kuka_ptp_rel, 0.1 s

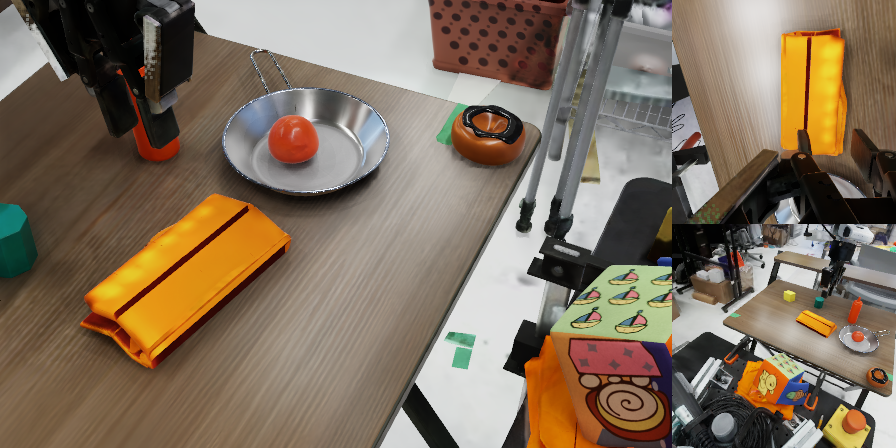R joints -10 36 11 -96 -6 118 99, 619 -5 135, -22 3 -97, 97 -11 -23, 35. Camera 247 392 536, 36 -64 -68, -87 -49 0

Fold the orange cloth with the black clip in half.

PTP_REL {A1 -0.04, A2 -0.10, A3 0.00, A4 -0.09, A5 -0.01, A6 0.00, A7 -0.01}
GRIP(35.4)
